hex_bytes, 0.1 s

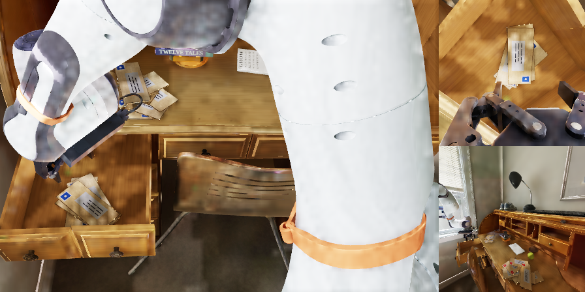R -247 713 505, -1 100 0, -60 -1 -80, 88. Camera 713, 9 76 64, 99 -11 0

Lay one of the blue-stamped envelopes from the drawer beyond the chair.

7FC80A872800800800009
